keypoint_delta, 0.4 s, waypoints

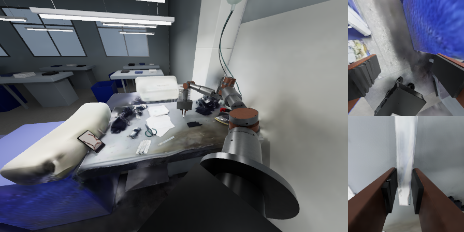R 105 543 827, 0 100 1, 100 0 -5, 18. L -673 617 -37, -19 96 19, 12 -17 98, 72. Base. Head -46 34. Camera 593, 1 57 82, 100 -1 0

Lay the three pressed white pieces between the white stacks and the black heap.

R492513557504500491493501506 L500500500 B500500500 E500500
